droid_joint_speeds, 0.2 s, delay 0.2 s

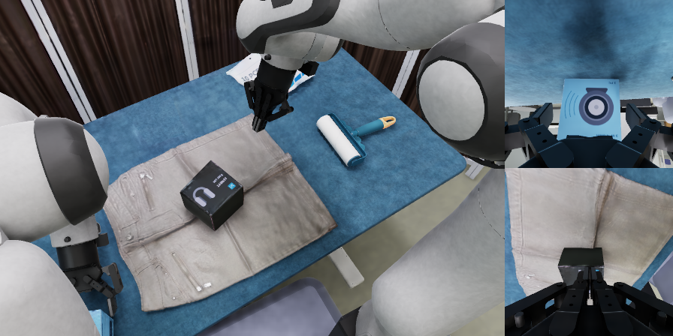R joints 2 0 -2 -132 25 122 10, 474 -183 208, -13 35 -93, -94 -34 0, 1. L joints -7 29 7 -129 9 103 -37, 290 295 43, -80 20 -56, -24 -97 -1, 85. Camera -53 94 903, 51 -25 -83, -44 -90 0

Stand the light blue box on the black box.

[0.00, 0.00, 0.00, 0.00, 0.00, 0.00, 0.00, 1.00, 0.00, 0.00, 0.00, 0.01, 0.00, 0.00, 0.00, 0.00]
